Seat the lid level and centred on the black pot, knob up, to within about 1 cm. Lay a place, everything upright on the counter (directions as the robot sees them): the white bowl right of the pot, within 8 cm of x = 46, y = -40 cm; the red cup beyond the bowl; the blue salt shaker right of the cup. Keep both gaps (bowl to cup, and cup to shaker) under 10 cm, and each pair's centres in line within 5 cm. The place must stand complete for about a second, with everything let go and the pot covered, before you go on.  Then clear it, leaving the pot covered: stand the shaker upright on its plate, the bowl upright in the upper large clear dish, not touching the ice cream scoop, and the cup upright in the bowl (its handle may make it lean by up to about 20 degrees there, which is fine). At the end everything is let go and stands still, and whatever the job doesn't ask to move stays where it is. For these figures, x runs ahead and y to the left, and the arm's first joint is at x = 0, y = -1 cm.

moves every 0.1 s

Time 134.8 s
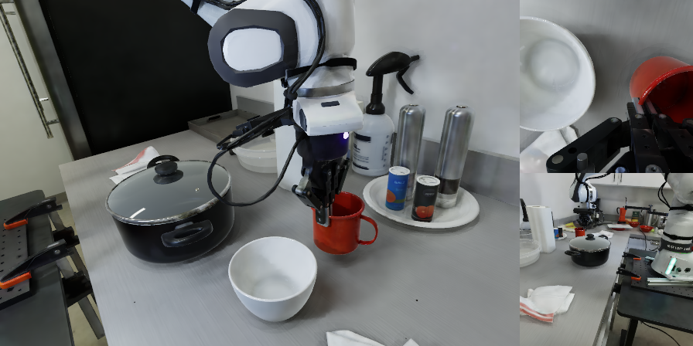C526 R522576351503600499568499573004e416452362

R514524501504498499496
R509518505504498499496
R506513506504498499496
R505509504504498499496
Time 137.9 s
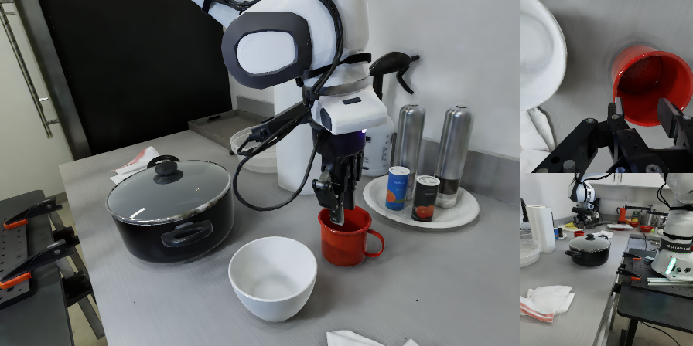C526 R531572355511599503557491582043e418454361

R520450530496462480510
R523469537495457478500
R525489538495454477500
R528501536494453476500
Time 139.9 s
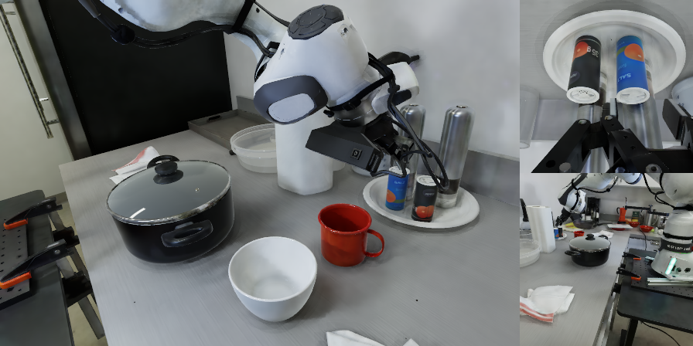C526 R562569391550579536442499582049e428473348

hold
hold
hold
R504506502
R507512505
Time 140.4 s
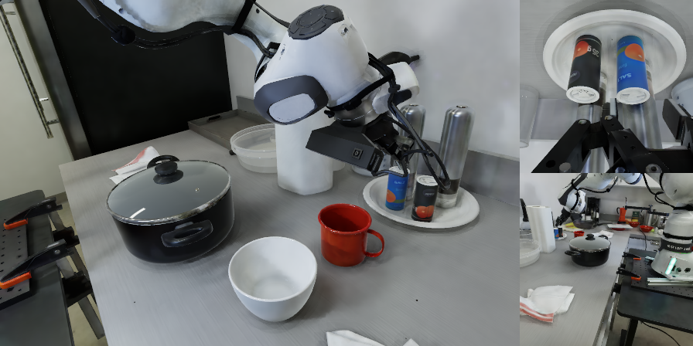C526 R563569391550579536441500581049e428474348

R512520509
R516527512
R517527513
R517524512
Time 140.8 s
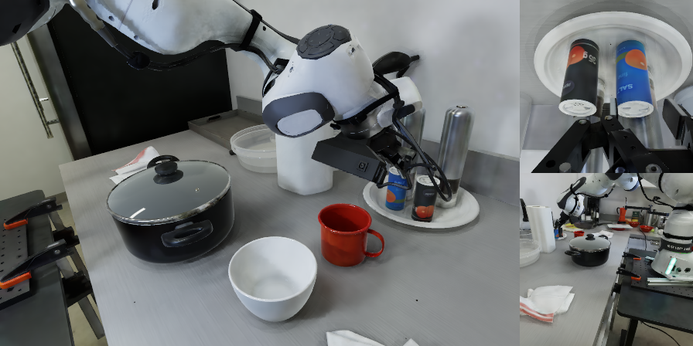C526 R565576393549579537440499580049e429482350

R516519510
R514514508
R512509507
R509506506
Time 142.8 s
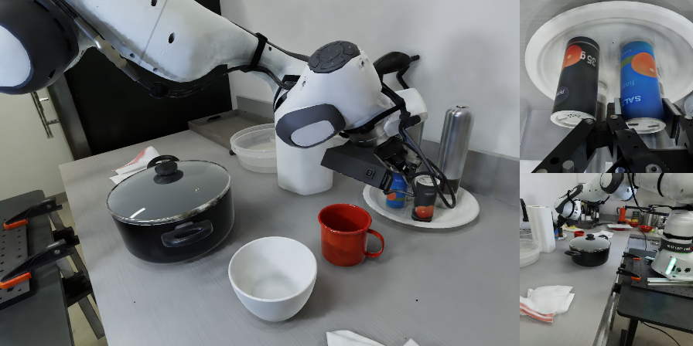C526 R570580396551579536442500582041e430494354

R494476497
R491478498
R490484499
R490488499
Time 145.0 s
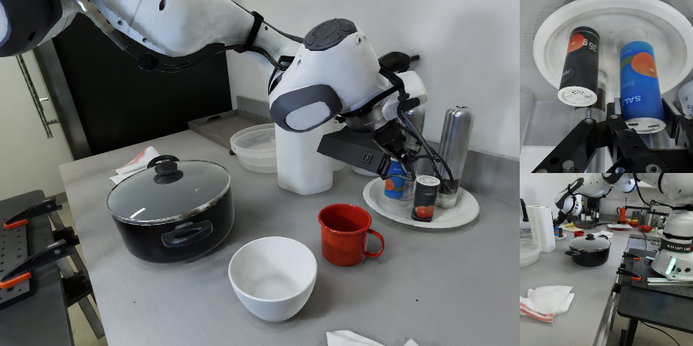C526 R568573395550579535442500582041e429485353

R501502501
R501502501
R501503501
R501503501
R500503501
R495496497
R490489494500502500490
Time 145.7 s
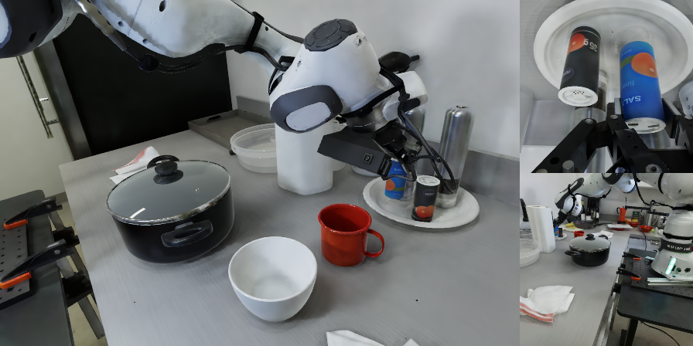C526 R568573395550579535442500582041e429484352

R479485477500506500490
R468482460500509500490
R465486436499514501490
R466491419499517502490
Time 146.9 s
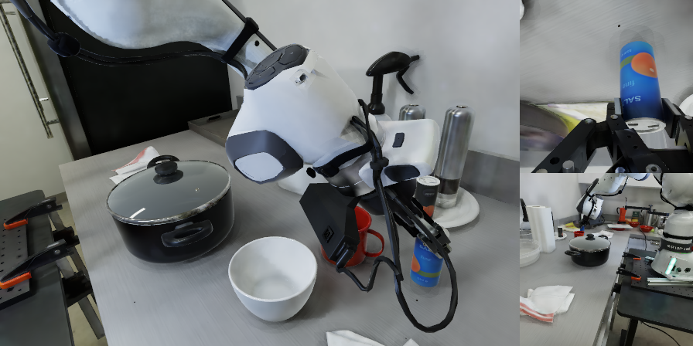C526 R558578337562578508486502599041e427469336

R468506489501506501490
R476506497501504501490
R483504500
R488503500
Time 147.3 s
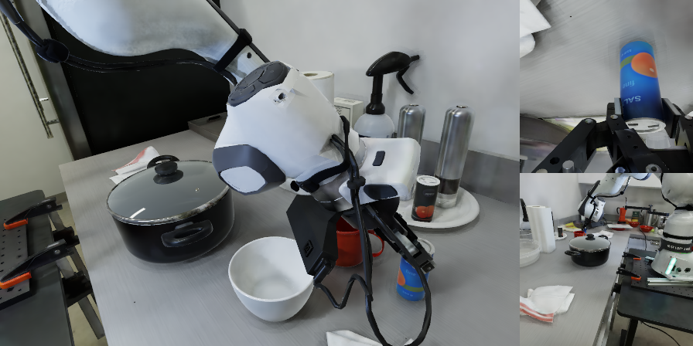C526 R553582335561579507488501599041e426469334

R490502498
R492502497
R493501497
R493501497
R493501497
R493501497
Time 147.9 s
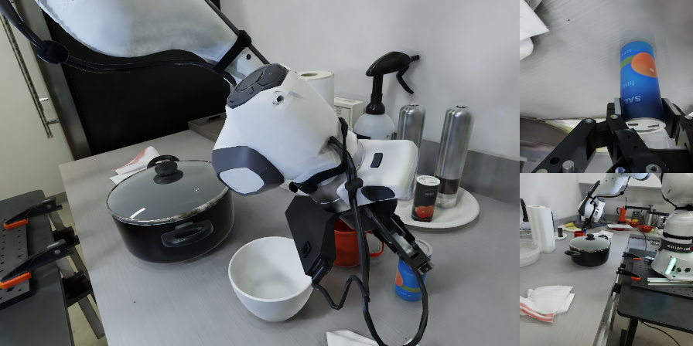C526 R553582336561579507488501599041e426469334

R493501497
R493501497
R494501498
R494501498
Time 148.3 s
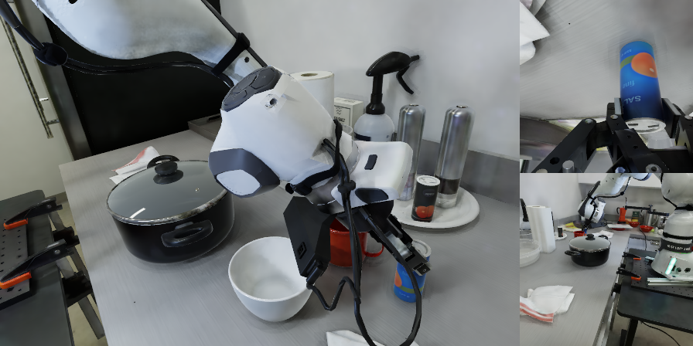C526 R552582335563578506490501600041e426469334

R495501499
R495501499
R495501499
R498500500500499501517
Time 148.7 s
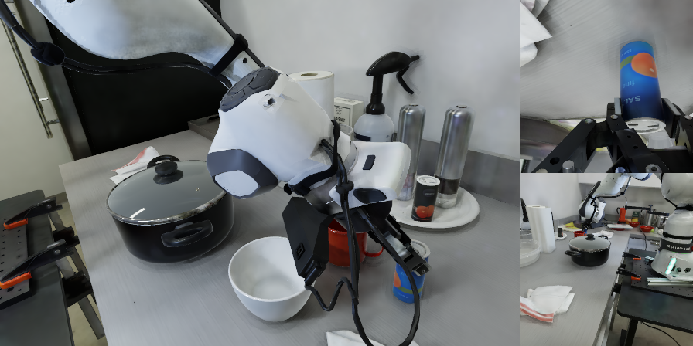C526 R551582335563578505490501600041e426468333

R501499501500499501517
R500496502500499501517
R499491502500499501512
R495481502
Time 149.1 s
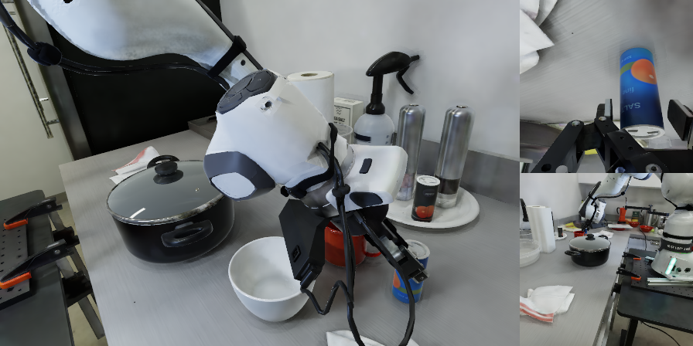C526 R550583335562579505490501600058e426467333

R490473502
R487469501
R486468502
R488471502
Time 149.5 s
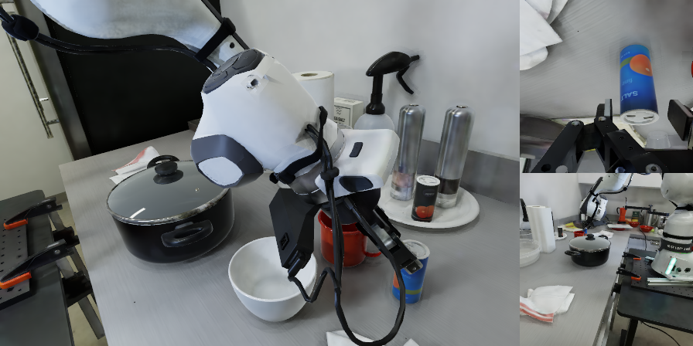C526 R546577334561579506490501599058e423461332

R490475503
R495482503
R499486503
R502490503
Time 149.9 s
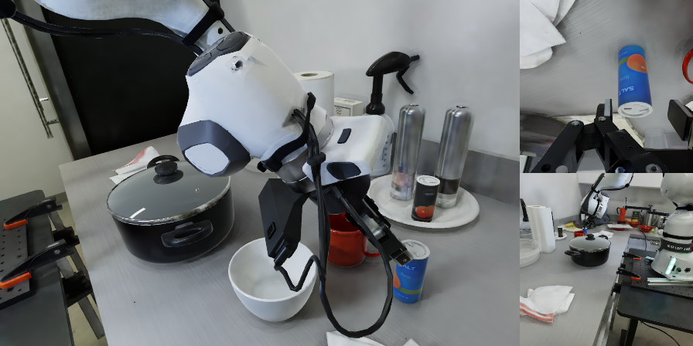C526 R543574334560580506490501599058e421457331

R505491503
R506491503
R507490503
R507491502
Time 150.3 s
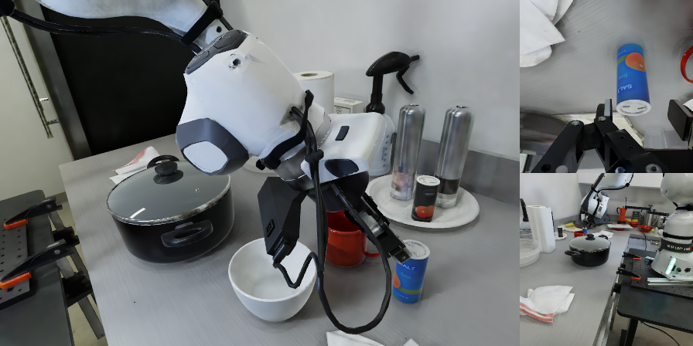C526 R543573334561579506489501599058e421456331

R505493501
R504497500
R503500500
R502501500
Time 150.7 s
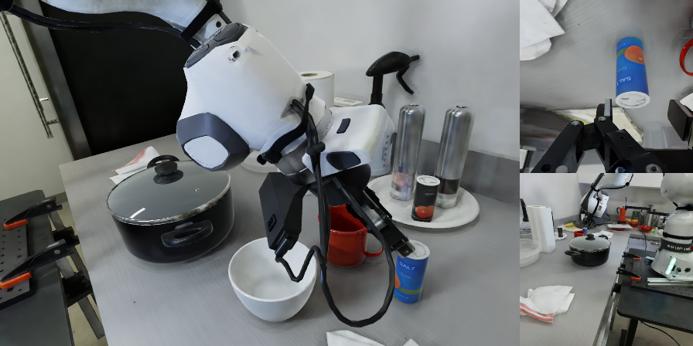C526 R544572335562579506489501599058e421456332

R502502500
R502502500
R502502500
R502502500
R502502500
R502502500
R502502500
R502502500
R501502500
R501502500
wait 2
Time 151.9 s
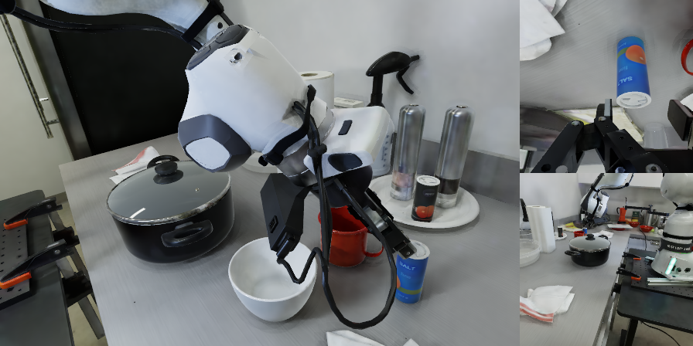C526 R544572334562579506490501599058e421456332

hold
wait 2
R505507501
R510515502
R515521502
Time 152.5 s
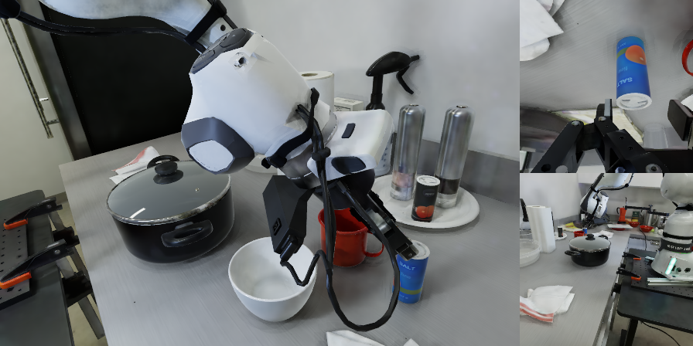C526 R545573335562579506489500599058e421457332

R518525501
R518523499
R517520498500500500500
R514514498
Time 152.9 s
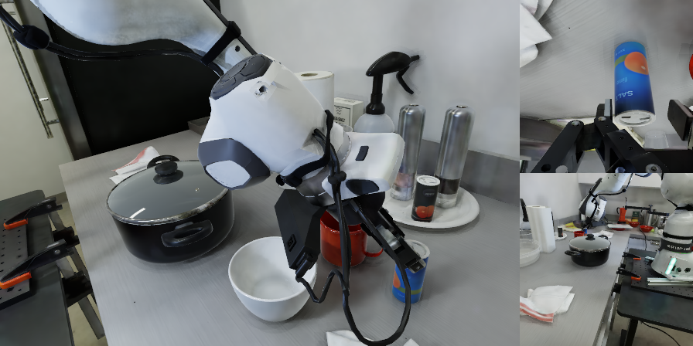C526 R549580336561579507490499599058e425465332

R511510497
R508506497
R505503498
R503502499498500501460
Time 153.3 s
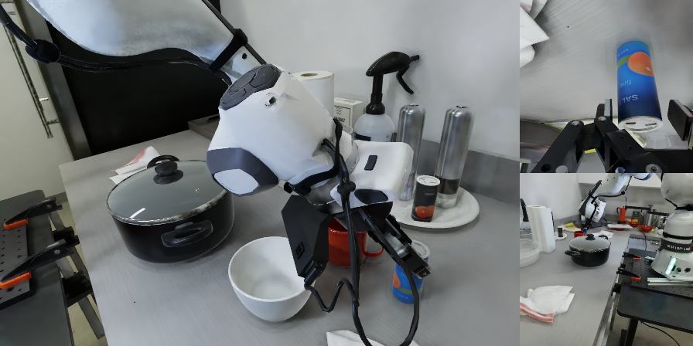C526 R551582335562578508490498599057e426468332

R502501499498500501460
R501501499498500501460
R500501499499500501460
R500501498500501501460
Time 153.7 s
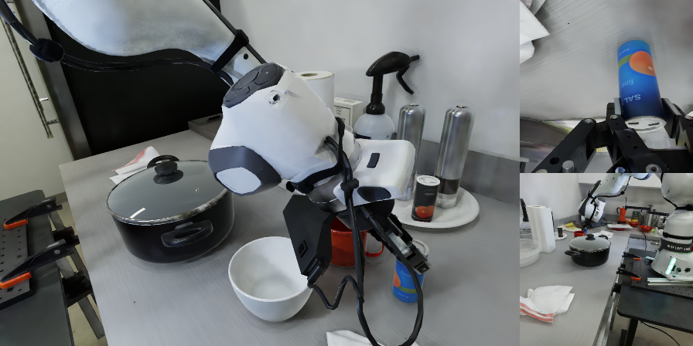C526 R552582336561579507489500599041e426468334

R499501498500501501460
R499501498500501500460
R499501499
R498501499
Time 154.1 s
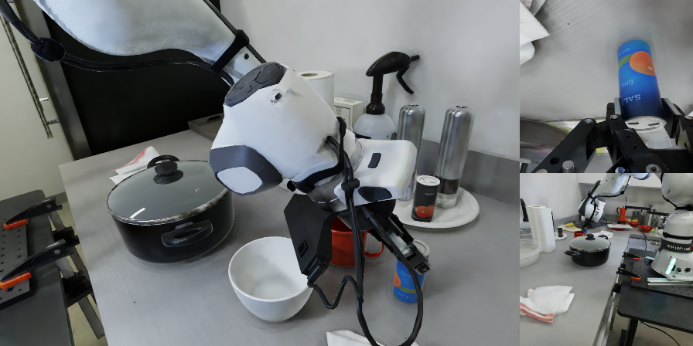C526 R552582335561579507490499599041e426468334

R499501499
hold
R497494499
R496488499
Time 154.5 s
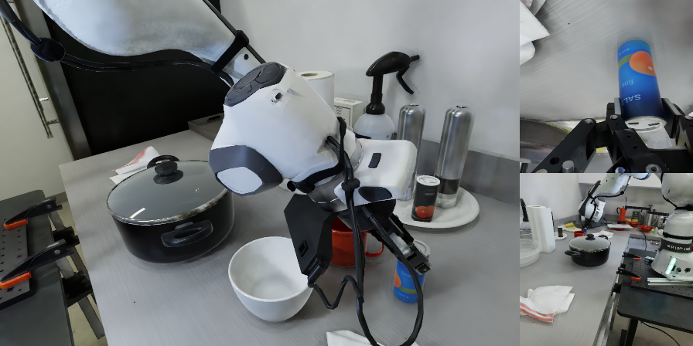C526 R552582335561579506490500599041e426468334

R495482499
R493477499
R493474500
R492474501
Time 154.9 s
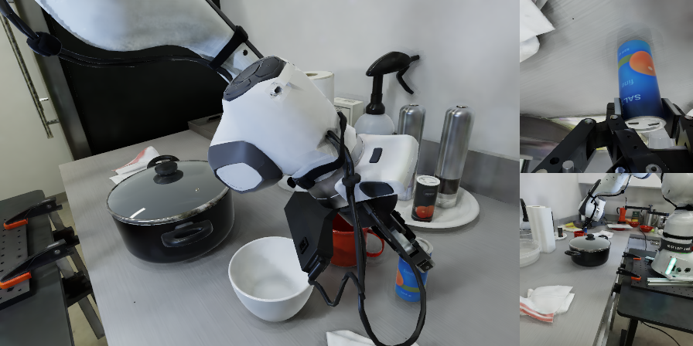C526 R552579335562579506490500600041e426467334

R491478502
R491483502
R491486502
R492488502
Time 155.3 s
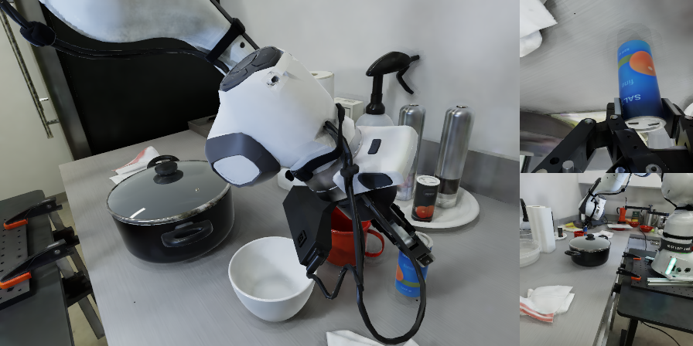C526 R552578335562578506490500600041e425465334

R493488502
R493488502
R494488502
R495491501
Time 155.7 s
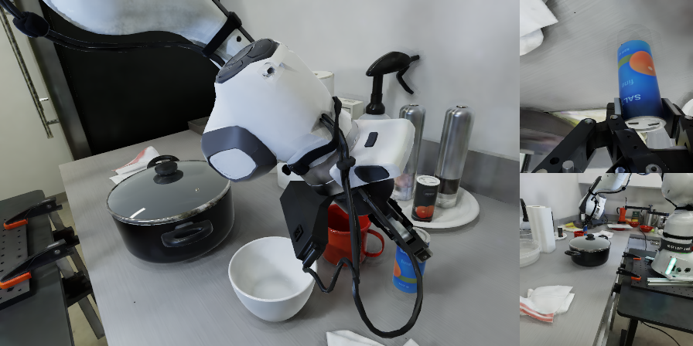C526 R551575335562579506490500600041e424463334

R497495501
hold
R500502500
R501503500
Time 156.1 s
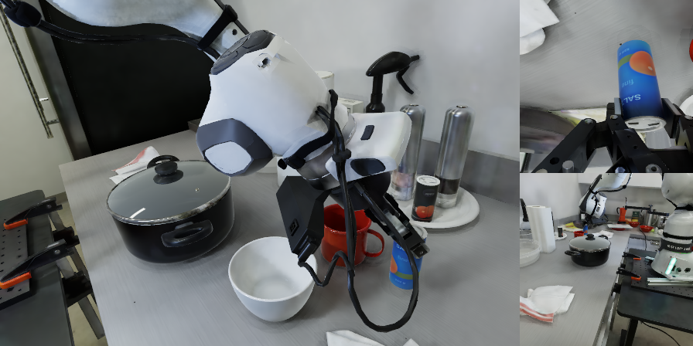C526 R550574335561579506490500599041e423461334

R502502500
R503501500
R503501501
R503501501
R503501501
R503501501
R503501501
R503501501
R503501500
R503501500
R503501499
R503502499
R502502500
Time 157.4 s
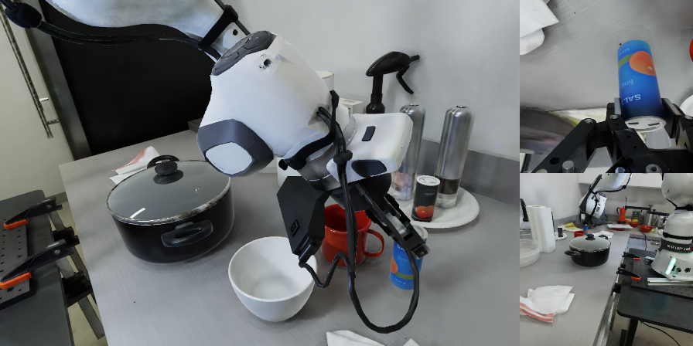C526 R550574335561579506490500599041e423461334

hold
hold
hold
hold
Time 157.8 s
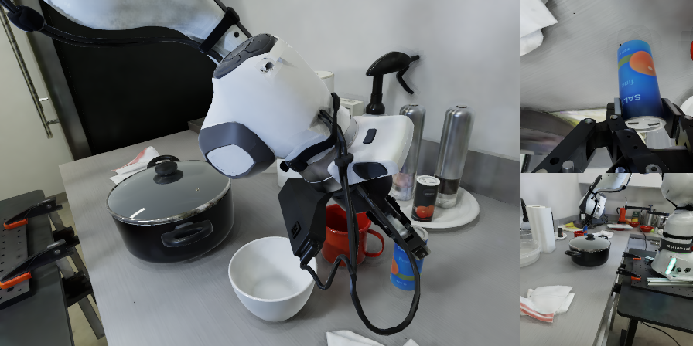C526 R550575335561579506490500600041e424462334

hold
R504493504500498500490
R508486509
R520481528500493500490
R530478544499490501490
R533479564499485501490
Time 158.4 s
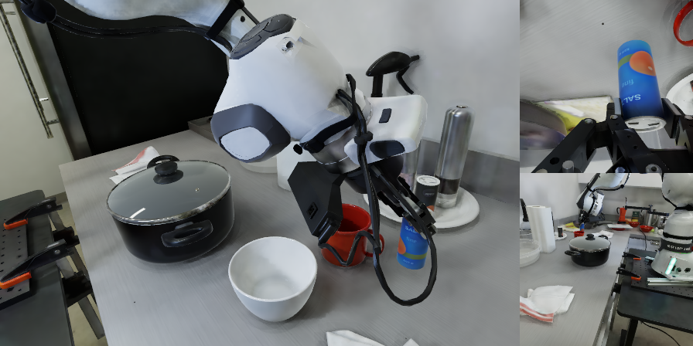C526 R556570344560579512484497599041e424462337

R534482576498482500490
R525488583497480500490
R516495583497479500490
R507499582497479500490
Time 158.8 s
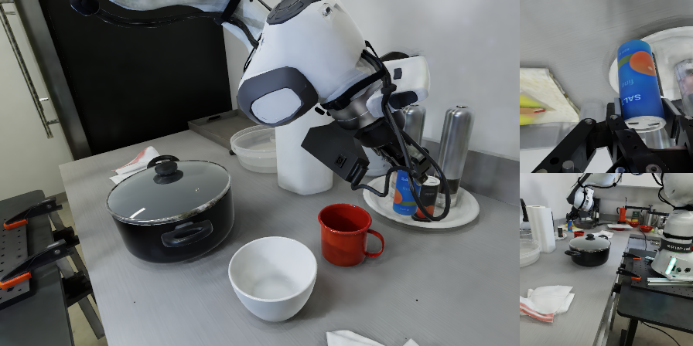C526 R562564370557579524465497593041e425465345

R502500582498479499490
R504503568498482499490
R506505555498486499490
R513519534498489500490
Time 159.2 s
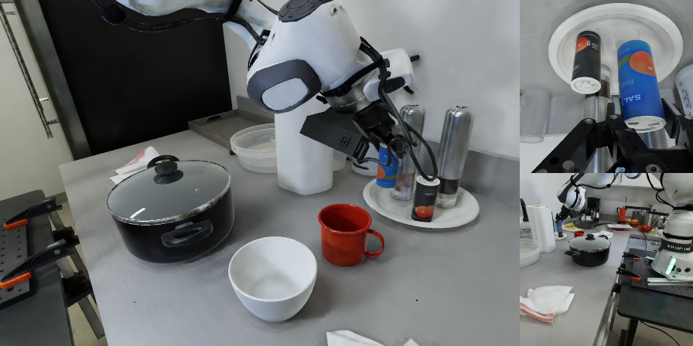C526 R562564392552579534449496586041e427469349

R517531520498491500490
R518539509498493499490
R517543504498494499490
R514537504498496498490
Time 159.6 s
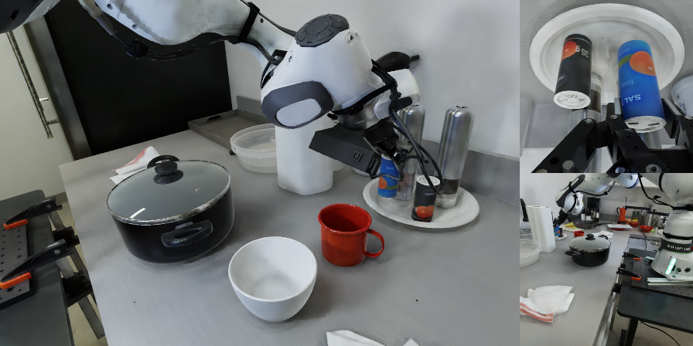C526 R564572395549579537444496583041e429479351

R511530505498497498490
R509520506498498499490
R507514507498498499490
R505509507498498499490
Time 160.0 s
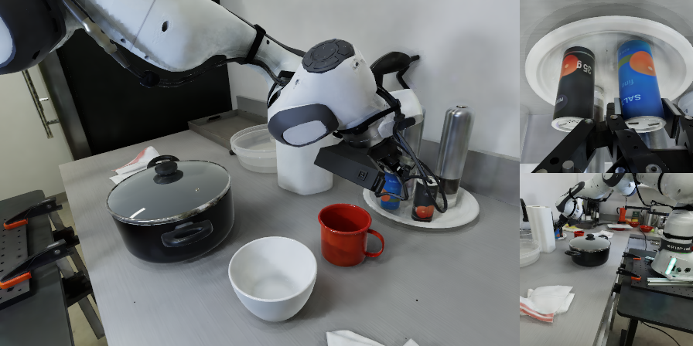C526 R567580395549579537444496582041e430488352

R504507506498498499490
R502506506498498499490
R501504505498498500490
R500504505497498500490
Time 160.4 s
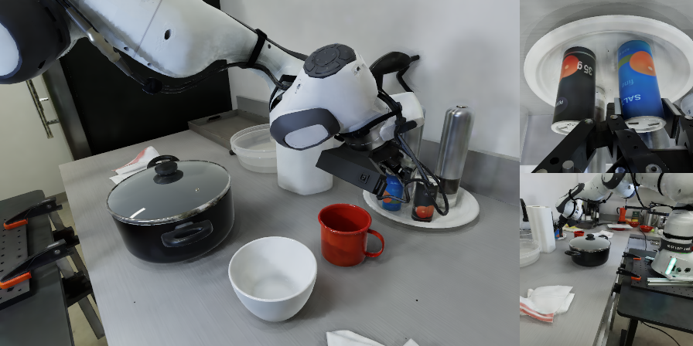C526 R568581395550578537444496583041e430491352

R500503505497498500490
R499503505497498500490
R499503504
R499502502
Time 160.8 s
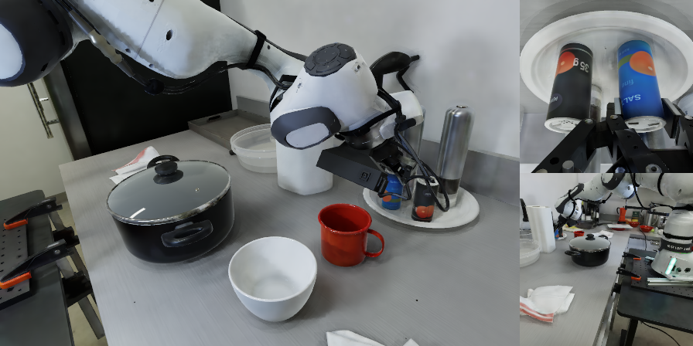C526 R568581397549579537442498581041e430492353

R499502500
R499502498
R499502498
R499502498
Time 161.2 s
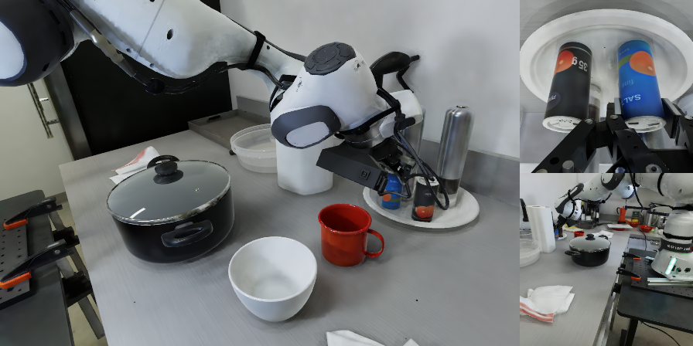C526 R568581397549579537442498581041e430492353

R499502498
R499502498
R499502498
R499502498
R499502498
R499502498
R499502498
R499502498
R499502498
R499502498
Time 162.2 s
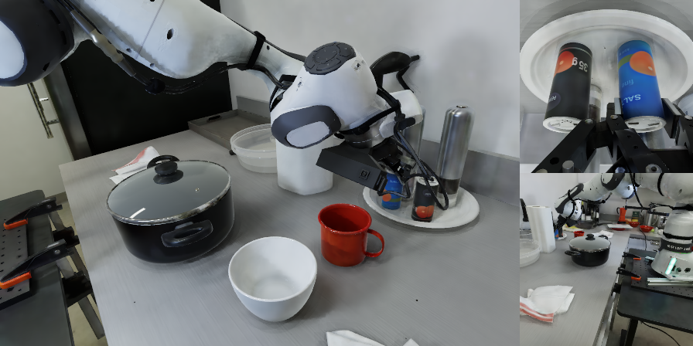C526 R568581397549579537442498582041e430492353

R499501499500500500514
R500499500500500500508
R497491498500500500508
R494481498
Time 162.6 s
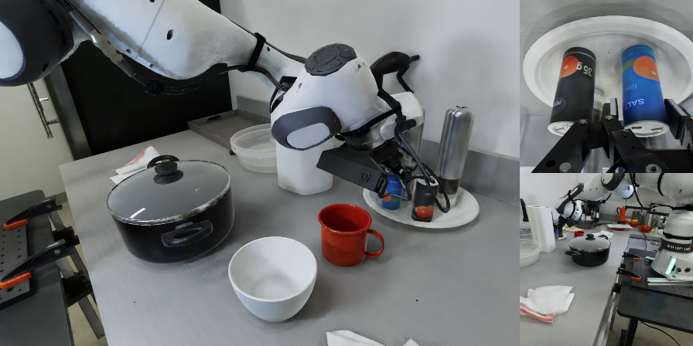C526 R568582395549579536442499582049e430492353

R488463497
R481448493502502501500
R466443482503506504509
R451445472504511507509
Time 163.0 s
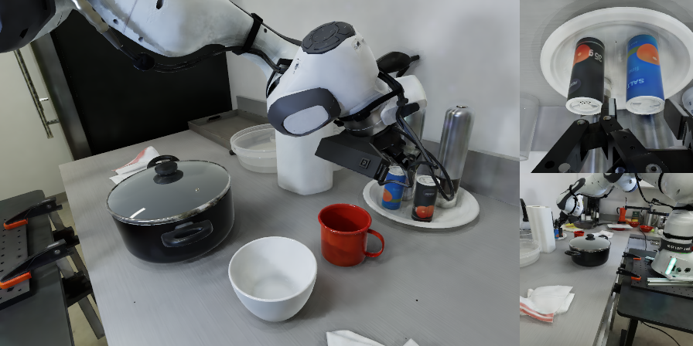C526 R566573391550580534445498584055e429481350

R433457459506517511507
R420469450506522515500
R410481444506526518500
R406487442506529519500
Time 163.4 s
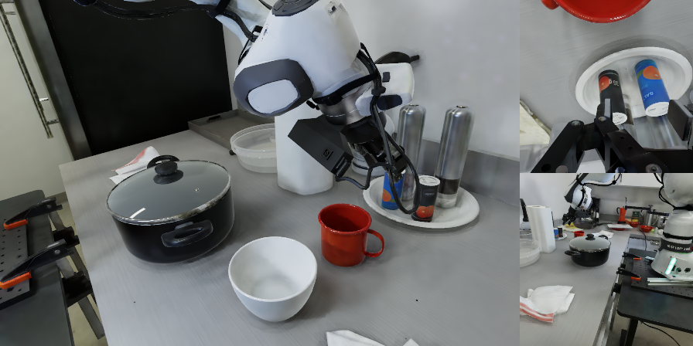C526 R551567375545585528466487593058e423460345

R407489443507532519500
R409489445507534519500
R410489447508534519500
R412489450508534520500
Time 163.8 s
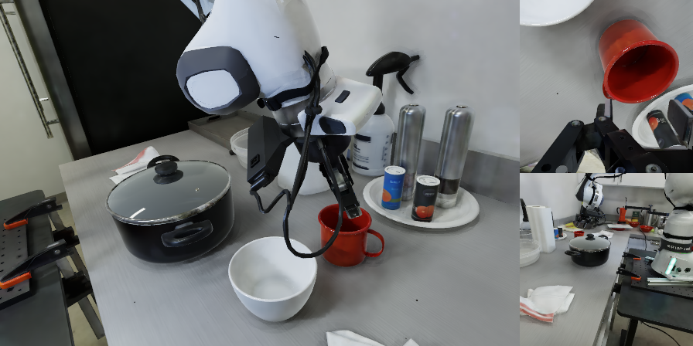C526 R530569353535592519503478598058e414444342

R414487453508533519500
R416487454509533519500
R419487457509531517500
R421488458508528515500
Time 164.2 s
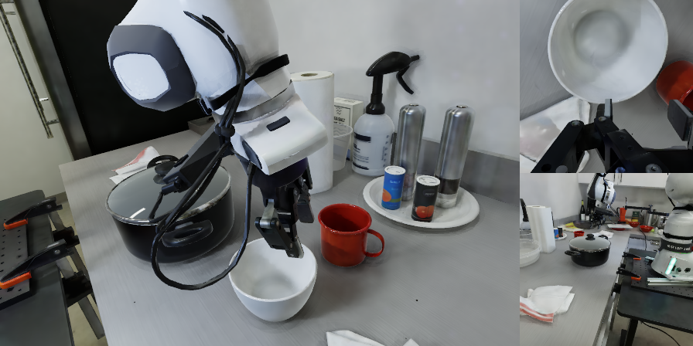C526 R508569332521597514540478589058e406435341

R429490465507523512500
R437492472507519509500
R452494485506513505500
R465496494505509503500
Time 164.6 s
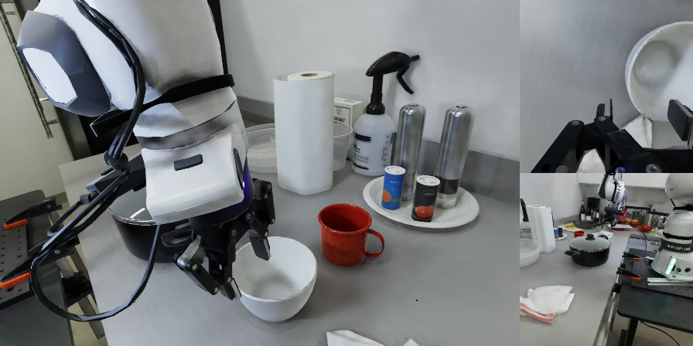C526 R491570318513598514559481578058e400430338

R479499506504505501500
R490501513504502499500
R496499517503501498500
R499496516503500498500
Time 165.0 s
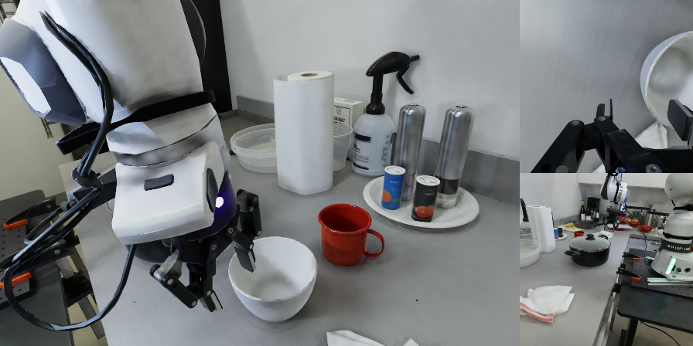C526 R487572317511598515563481576058e400429337

R501495516502499497500
R502495515502499497500
R502495515502499497500
R502495515502499497500
R501495513502499497500
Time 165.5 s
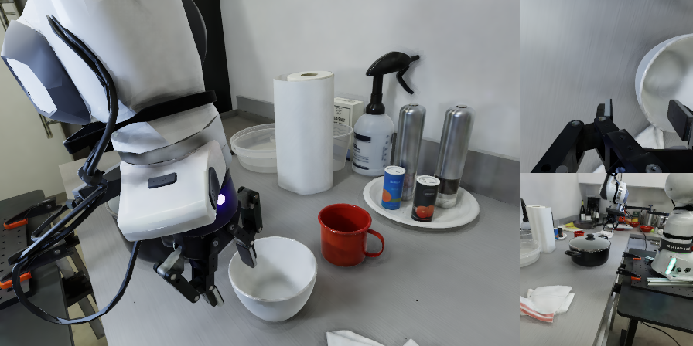C526 R488572319512598516563480575058e399429337

R500495508
R499495503
R498496499
R498497498
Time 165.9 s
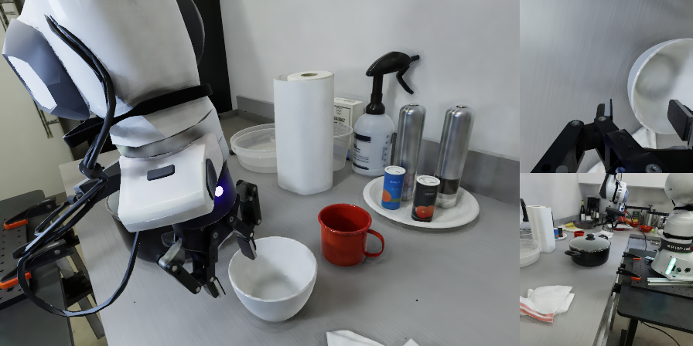C526 R487571321514598517562478576058e398429338

R499499498
hold
hold
R501501501
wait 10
R503510501
R504519503
